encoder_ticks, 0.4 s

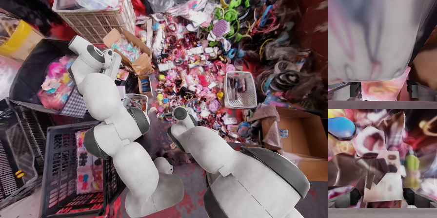R joints 59 30 -18 -139 12 172 67, 400 77 27, 14 -4 -99, 15 -99 6, 75. L joints 19 51 15 -62 -30 93 4, 658 482 198, -8 -42 -90, 98 -20 0, 78. Camera 280 154 859, 19 4 -98, 1 -100 -4
2715,2390,1842,466,2182,4005,2815,75,2265,2628,2218,1344,1703,3107,2092,78

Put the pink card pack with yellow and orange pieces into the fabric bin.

2713,2393,1845,467,2183,4007,2815,67,2266,2623,2220,1343,1703,3100,2092,70
